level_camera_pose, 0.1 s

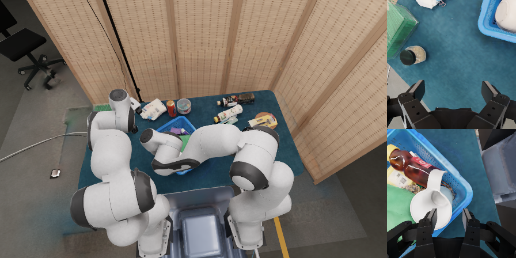R -130 1075 456, 26 96 5, -13 9 -99, 40. L -380 956 609, -19 97 15, 76 24 -60, 85. Camera 1248, -2 85 53, 100 2 0
R468769364526596505487509401040 L405739402481597515576524440085

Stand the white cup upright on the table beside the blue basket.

R468776364524597504486507401040
